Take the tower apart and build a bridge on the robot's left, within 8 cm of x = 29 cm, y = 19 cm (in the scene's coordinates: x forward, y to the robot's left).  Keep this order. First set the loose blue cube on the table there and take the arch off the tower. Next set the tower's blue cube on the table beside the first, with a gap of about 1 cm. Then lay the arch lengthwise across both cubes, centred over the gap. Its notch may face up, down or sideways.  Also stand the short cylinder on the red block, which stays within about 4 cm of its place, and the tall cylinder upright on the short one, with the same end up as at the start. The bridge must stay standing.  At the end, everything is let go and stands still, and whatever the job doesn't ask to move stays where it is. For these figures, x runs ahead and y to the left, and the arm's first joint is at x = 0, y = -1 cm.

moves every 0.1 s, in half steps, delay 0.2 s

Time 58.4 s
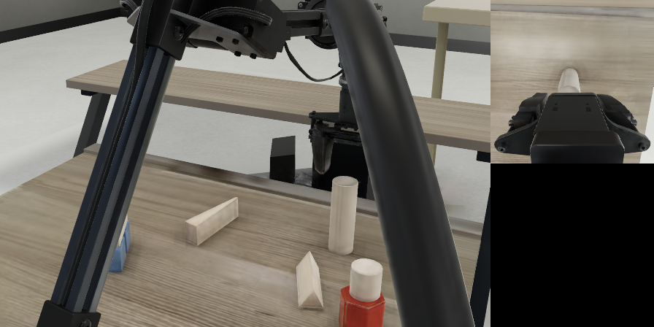C524 R529573405500600500410500543051

R493498505
R495498505
R495498505
R495498503
hold
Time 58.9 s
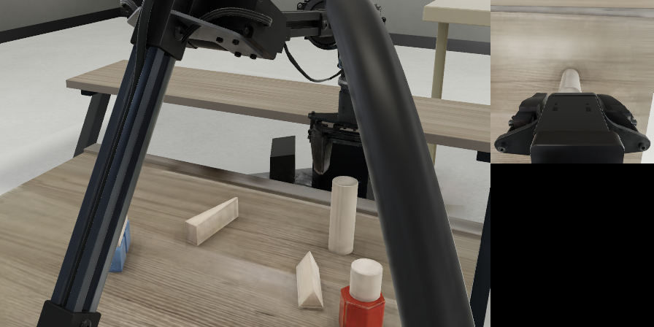C524 R529573406500600500410500543051

hold
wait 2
R498510498500502498500
R499522496
R496532497
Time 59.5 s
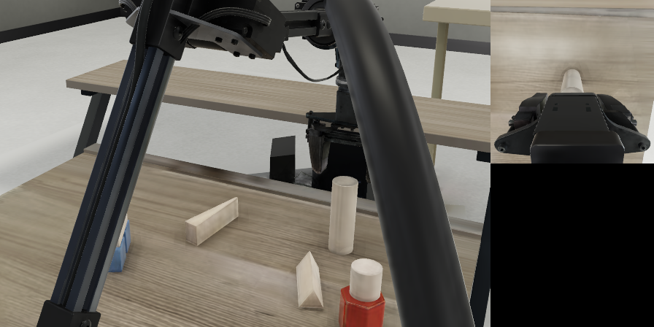C524 R528573406500600501410500544051

R497542495500502500500
R499538496500502500494
R497532495498500502494
R498518498498500502460
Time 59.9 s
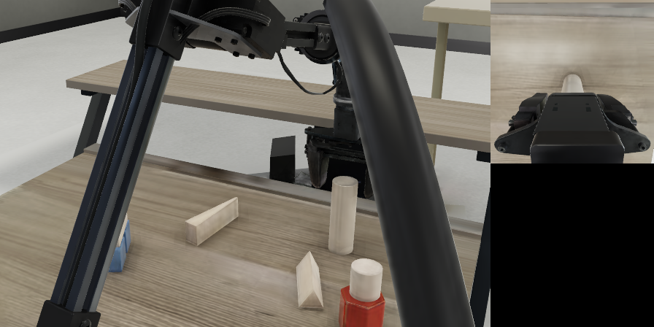C524 R528579406501600502411500545049

R498510498498500502460
R500506498498500500469
R500506498500500500472
R500504498500500500472
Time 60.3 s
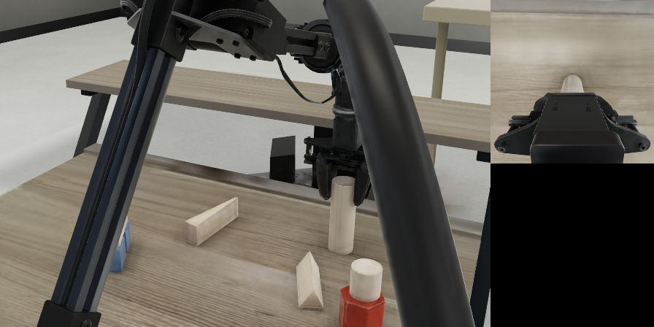C524 R528580406501600502411500545029

R500506500500500500472
R500488500
R498470498
R500464500
R500464500
R502476502
R502488502
